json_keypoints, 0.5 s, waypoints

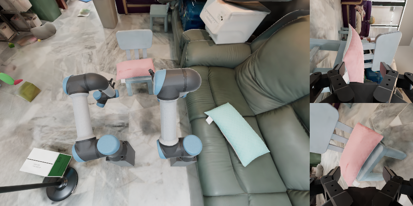R 634 -1 545, 75 29 -59, -40 -52 -75, 81. L 724 422 342, 95 -30 8, -7 3 100, 68. Camera -181 -29 1494, 49 1 -87, 1 -100 0
{"right": {"points": [543.8, -35.3, 615.8, 654.2, 25.5, 582.8, 614.2, -27.4, 506.5]}, "left": {"points": [610.2, 458.6, 333.2, 721.1, 423.3, 386.4, 727.3, 421.0, 298.2]}}

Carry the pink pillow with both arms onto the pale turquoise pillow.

{"right": {"points": [643.5, -44.1, 501.0, 762.5, 6.8, 515.0, 741.1, -17.3, 419.0]}, "left": {"points": [610.2, 458.5, 333.1, 721.0, 423.3, 386.2, 727.3, 421.0, 298.3]}}
